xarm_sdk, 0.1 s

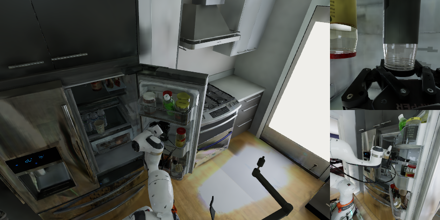R 409 -411 484, 53 -82 -20, 84 55 -1, 64. Camera -456 38 1295, 72 -38 -58, -46 -89 0
arm.set_servo_cartesian([408.8, -411.1, 484.1, -178.3, 78.2, 124.8])
arm.set_gripper_position(616)

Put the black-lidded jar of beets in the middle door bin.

arm.set_servo_cartesian([407.3, -411.5, 455.3, -180.1, 76.5, 121.3])
arm.set_gripper_position(226)
